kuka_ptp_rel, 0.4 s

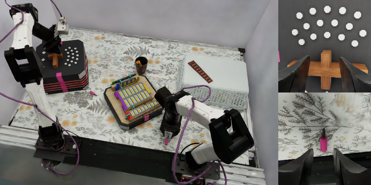R joints 42 73 41 -55 5 51, 121 -178 46, 10 -4 -99, -15 -99 3, 28. L joints 23 117 123 -91 37 94, 400 397 204, 30 -54 -79, -93 -34 -13, 40. Camera -328 -114 988, 56 9 -82, 17 -98 1

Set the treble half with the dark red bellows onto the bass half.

R: PTP_REL {A1 -20.77, A2 0.20, A3 14.49, A4 -5.53, A5 -2.18, A6 -15.02}
R: GRIP(28.8)
L: GRIP(41.6)
